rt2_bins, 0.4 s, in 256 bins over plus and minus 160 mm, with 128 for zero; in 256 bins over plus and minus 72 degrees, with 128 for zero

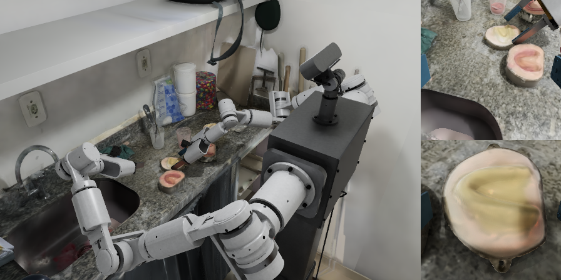R 589 -58 43, 65 27 -71, 40 -91 2, 93. L 583 203 204, 22 -82 -53, -97 -26 -1, 93. Camera -210 805 948, 48 -67 -56, -81 -59 0

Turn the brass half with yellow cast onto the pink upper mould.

0 138 133 117 128 128 128 0 128 128 128 128 128 128 1
